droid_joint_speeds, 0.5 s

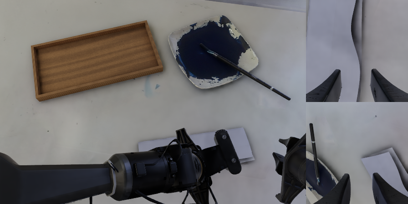R joints -6 55 -30 1 36 103, 233 -286 138, 52 3 -85, -84 21 -50, 25. L joints -73 111 -78 6 40 -6, 177 -119 81, 17 -28 -94, -92 -40 -5, 34. Camera 81 -29 644, 40 6 -92, 16 -99 0

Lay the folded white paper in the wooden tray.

[0.00, 0.00, 0.00, 0.00, 0.00, 0.00, 0.74, 0.07, 0.24, -0.12, -0.23, -0.11, 0.32, 0.51]
